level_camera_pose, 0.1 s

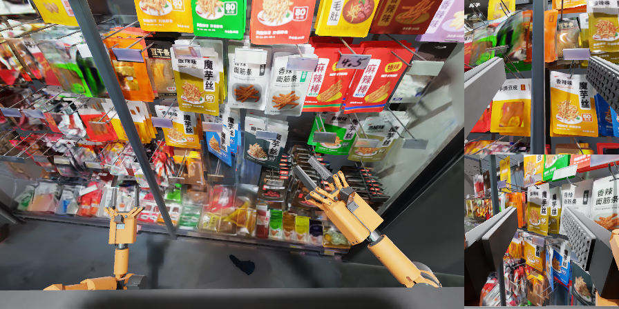R 183 409 361, -57 -22 79, 81 0 58, 45. L -389 672 481, -1 -59 81, 100 0 2, 72. Base. Camera 763, 0 71 70, 100 0 0
R546602340443478579581500558045 L403668370499441581600500502072 B500500500

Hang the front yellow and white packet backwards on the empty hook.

R546602340443478579581500559044 B510500507
